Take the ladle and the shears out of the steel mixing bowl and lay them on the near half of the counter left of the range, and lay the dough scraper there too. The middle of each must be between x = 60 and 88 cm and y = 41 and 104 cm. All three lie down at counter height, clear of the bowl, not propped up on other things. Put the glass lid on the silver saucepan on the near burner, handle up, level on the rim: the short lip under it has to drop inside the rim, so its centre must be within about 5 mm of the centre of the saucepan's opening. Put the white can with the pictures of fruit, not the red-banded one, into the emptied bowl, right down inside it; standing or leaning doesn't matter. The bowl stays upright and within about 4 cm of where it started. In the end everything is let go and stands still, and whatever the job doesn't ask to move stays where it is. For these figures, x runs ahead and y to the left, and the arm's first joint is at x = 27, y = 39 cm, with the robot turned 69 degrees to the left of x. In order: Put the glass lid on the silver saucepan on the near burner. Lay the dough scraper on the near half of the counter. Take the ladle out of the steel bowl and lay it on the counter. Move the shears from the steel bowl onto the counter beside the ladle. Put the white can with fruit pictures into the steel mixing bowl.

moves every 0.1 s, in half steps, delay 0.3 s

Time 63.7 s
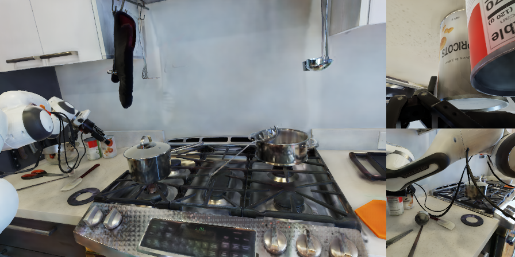C514 R376586550562574527460499592088e360528415

R499500497500502500460
R499500497500502500460
R499500497500502500460
hold
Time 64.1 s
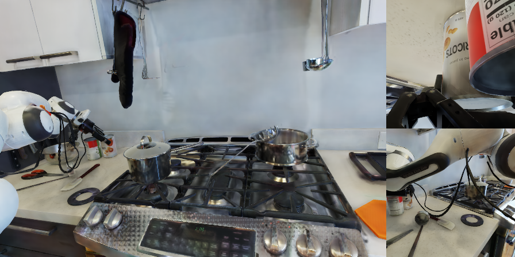C514 R376586551561574527460500591076e360529415

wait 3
R503480499504502500490
R507460504509502500490
R515420510519502498490
R523380516529500496490
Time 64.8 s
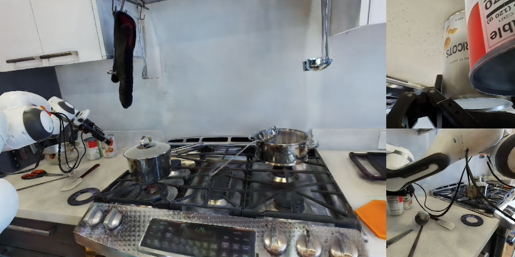C514 R376586551561574527460500592076e360529415

R531338518536500495490
R536314513538500494490
R515312505537494493490
R490320502533488492490
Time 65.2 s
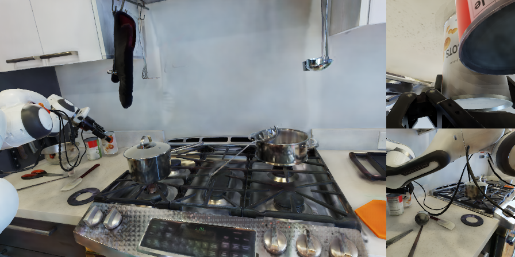C514 R377579553562572532461493592076e360526414

R434370490520476490490
R388416479507468490490
R358464473495464491490
R343490470487460491490
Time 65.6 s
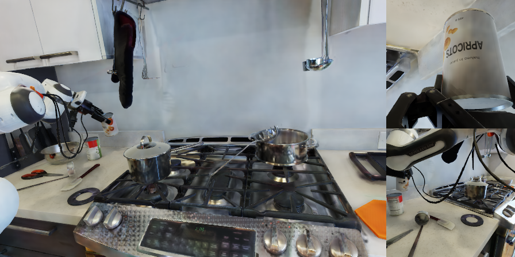C514 R378554557562564545458479588076e360514409

R343498475482456491490
R348496479480454490490
R355494482478456491490
R358494486477456493490
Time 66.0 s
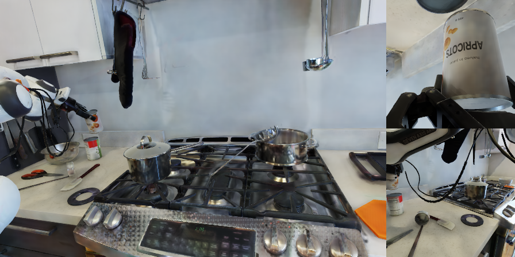C514 R356551555556564553444482581076e355508405

R366506492478458496490
R373520500479460497490
R396542507484466497490
R414558511490470497490
